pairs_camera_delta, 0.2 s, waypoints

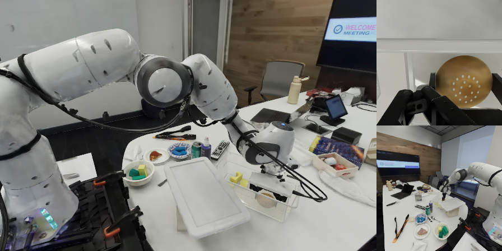R 313 305 788, 2 89 45, -84 -23 49, 72. Camera 655, 0 -90 -45

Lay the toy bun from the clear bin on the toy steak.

position x=-7 y=-75 z=-36 rotation rx=-0.3 ry=-0.3 rz=+1.5 grip=-40
